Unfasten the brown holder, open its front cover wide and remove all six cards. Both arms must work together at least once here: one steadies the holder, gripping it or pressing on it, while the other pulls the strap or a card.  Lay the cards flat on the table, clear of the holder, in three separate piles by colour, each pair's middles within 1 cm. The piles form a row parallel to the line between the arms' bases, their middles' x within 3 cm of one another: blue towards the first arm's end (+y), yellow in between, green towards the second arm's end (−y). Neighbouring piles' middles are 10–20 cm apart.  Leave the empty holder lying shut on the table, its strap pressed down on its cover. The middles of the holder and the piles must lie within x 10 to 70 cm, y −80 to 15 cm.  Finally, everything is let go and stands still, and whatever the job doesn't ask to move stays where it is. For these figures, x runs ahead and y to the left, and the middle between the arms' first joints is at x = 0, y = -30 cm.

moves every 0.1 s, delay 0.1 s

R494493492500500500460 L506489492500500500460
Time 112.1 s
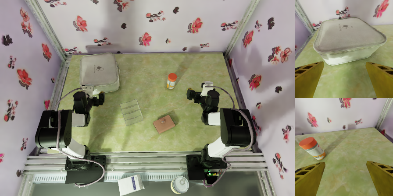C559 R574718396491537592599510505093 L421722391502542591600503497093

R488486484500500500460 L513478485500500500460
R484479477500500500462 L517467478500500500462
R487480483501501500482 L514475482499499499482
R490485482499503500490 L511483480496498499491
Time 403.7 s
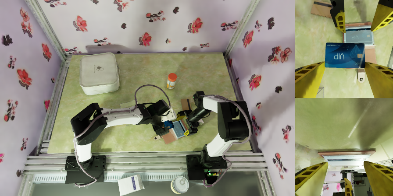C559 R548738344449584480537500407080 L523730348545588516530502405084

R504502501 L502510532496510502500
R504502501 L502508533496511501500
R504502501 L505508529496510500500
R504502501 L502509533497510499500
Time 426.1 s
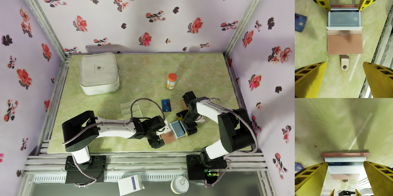C559 R550739344481598492539500408079 L516734330544588517537499407081

R496499499
R495497499
R495496498
R494495498
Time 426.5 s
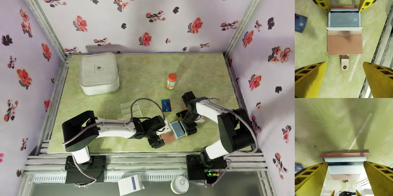C559 R550739344482598492538499408079 L516734330545588517537500407081

R493493498
R493492498
R492490497
R491489497
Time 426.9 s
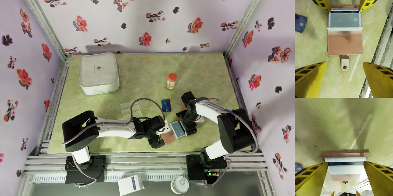C559 R550739344484598493538499407079 L516734330545588518537500407081

R490487497499499503500
R491485497499499503500
R492486498499500503500
R494486499499500503500
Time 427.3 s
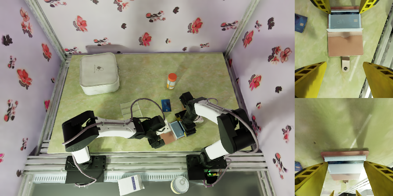C559 R549739343484598492539499408079 L516734330545588518537500407081

R494487500499500503500
R495487500500500503500
R494487501500500503500
R494487501500500503500
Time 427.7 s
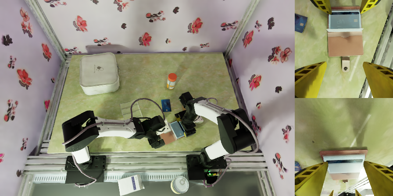C559 R549739343485598491539498408079 L516734330545588518537500407081

R495489501500500503500
R496493500
R498497498
hold
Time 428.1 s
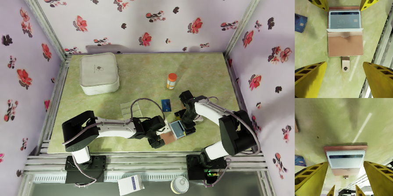C559 R547736343482598491539499408079 L516734330545588518537500407081

hold
hold
R500500502
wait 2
R503500503499500503500
R506500503498500506500
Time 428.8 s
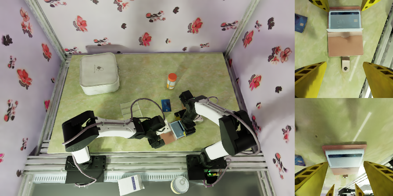C559 R547735343482598490539498408079 L516734330545588518537500407081

R508500504496499509500 L512501505
R510500503495498510500 L524501509
R508501501495497511500 L534503513
R507504498494497510500 L531514512498500504500
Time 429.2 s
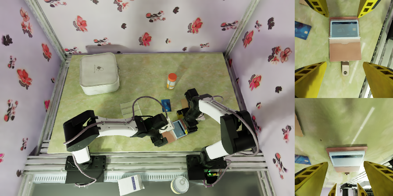C559 R550734346473596490536501407079 L525729333549585519537500407081

R505505496494497508500 L516521507497500506500
R503505496495496508500 L510522505497500507500
R502505496495497507500 L508521503498500506500
R502505496495497507500 L510520504498500505500
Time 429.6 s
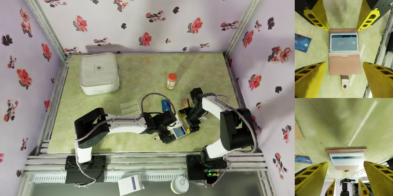C559 R551734346466593487538501407079 L532729336548586519537500407081

R502505496495498506500 L508520504498500505500
R502505497495498505500 L505521503498500505500
R502505496496498504500 L501520501498500505500
R502505496495499506500 L500522501498500505500
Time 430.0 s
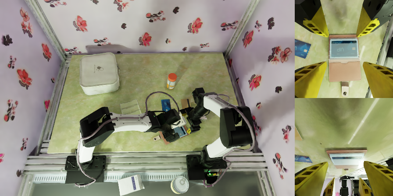C559 R551735346462591485538501408079 L535729337548585519537500407081

R503506496495499508500 L500524501498500506500
R503507496494499508500 L501525501498500505500
R502506496495499506500 L500526501498500505500
R500504496496498505500 L499526501498500505500
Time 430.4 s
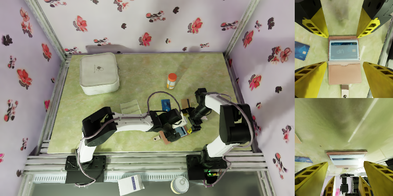C559 R552735346457589483538501408079 L537731338548586519537500407081

R500503495497499503500 L499523501498500504500
R500504495497499503500 L499521501498500504500
R501504494496500502500 L498519500499500504500
R501504495496500501500 L498519501499500504500
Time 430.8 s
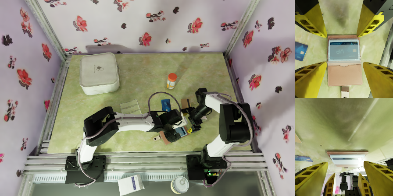C559 R552736346455588482539501408079 L537732338547586518537500407081

R501503495 L497520500498500504500
R500501497 L497520500498500504500
L497517500499500503500
L498510500
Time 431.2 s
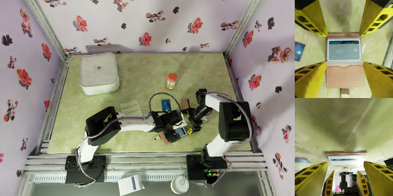C559 R552736345455587480539499408079 L536736337544588517537500407081

L500503501
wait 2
L500502501
L500504501500499500500
L500505500
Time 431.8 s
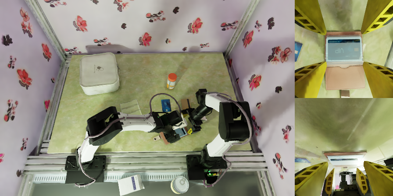C559 R552736345455587480539499408079 L537736338544588517537500407081

L499507500
L499506501
L499505501500498500500
L498505500
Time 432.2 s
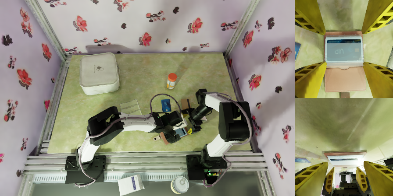C559 R552736345455587480539499408079 L537738338544588517537500407081

L497505500
L496506500
L495508499
L494509499
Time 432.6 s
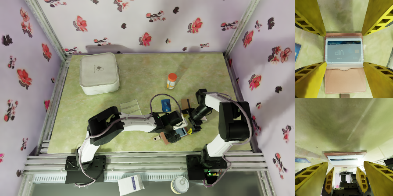C559 R552736345455587480539499408079 L537737338545587518537500407081

L493509499
L493509498
L493509498
L494508499
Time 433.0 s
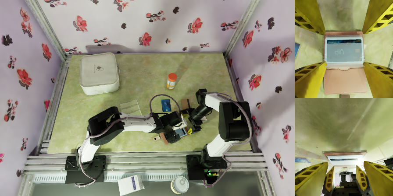C559 R552736345455587480539499408079 L537738338545587518537500407081

L495507499
L495506499
L495506499
L495506499
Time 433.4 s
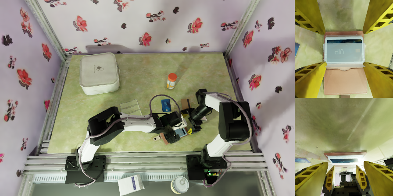C559 R552736345455587480539499408079 L537738338545587518538500407081

L495506499
L494506498
L494506498
R499502499 L494506498
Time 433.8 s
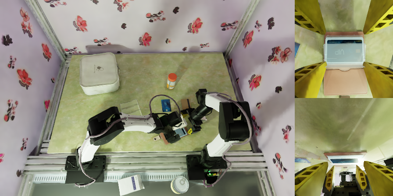C559 R552736345455587480539499408079 L537739338546587519538500408081

R499504499 L494506498
R498506499 L494506498
R497508499 L494506498
R496507500 L494506498
R495506502 L494506498
R494505503504499501500 L494506498
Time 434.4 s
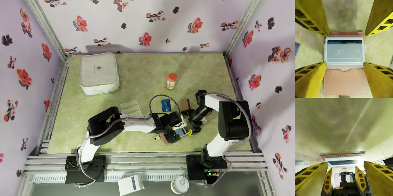C559 R552737344455586478538496408079 L537739338546587519539500408081

R493504503504499501500 L494506498
R492503503504499501500 L494506498
R492502504504499501500 L494506498
R491502504504499501500 L494506498
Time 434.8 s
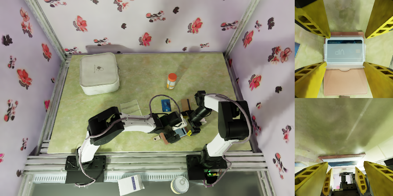C559 R551738343455587478538496408079 L537739338546587519539500408081

R491501504504499501500 L494506498
R492501504504499501500 L494506498
R494501504504499501500 L494506498
R494501504504499501500 L494506498
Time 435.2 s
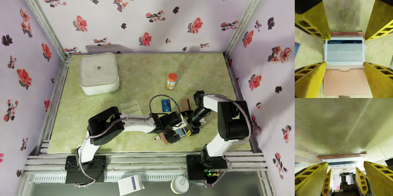C559 R551739343455587477538495408079 L537739338546587519539500408081

R494501504505499502500 L494506498
R494500504505499502500 L494506498
R494500504505498502500 L494506498
R495500504504498502500 L494506498
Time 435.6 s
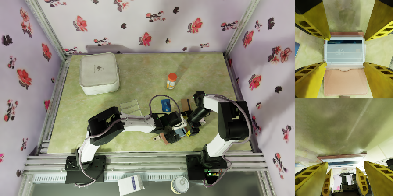C559 R551739343455587478537495407079 L537739338546587519539500408081

R495500504504498502500 L494506498
R495498505504498502495 L494506498
R496497506504498502495 L494506498
R496496505504498501494 L494506498
R496496504503498501494 L494506498
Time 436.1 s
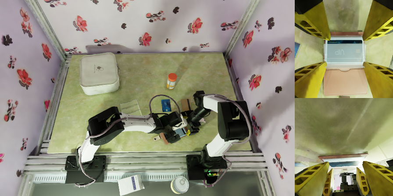C559 R550739343455587479537497407073 L537739338546587519539500408081

R496497503503498501494 L494506498
R495498502503498501494 L494506498
R495498501502498501494 L494506498
R495499500502499501494 L494506498
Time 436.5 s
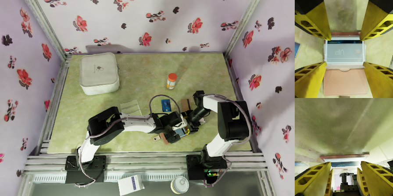C559 R550739344455587480538498407065 L537739338546587519539500408081

R495498499501499501494 L494506498
R496498499501499501494 L494506498
R496498498 L494506498
R497498497 L494506498
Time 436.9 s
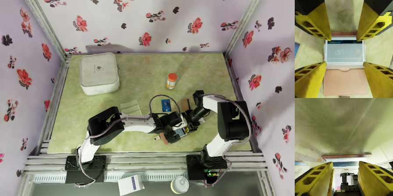C559 R549739345455587480538499407057 L537739338546587519539500408081

R498498498 L494506498
R499499499 L494506498
L494506498
L494506498
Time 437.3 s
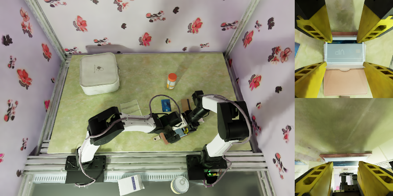C559 R549739344454587480539499408057 L537739338546587519539500408081

L494506498
L494506498
L494506498
L494506498
R499499501 L494506498
R499499500 L494506498
R498499500 L494506498
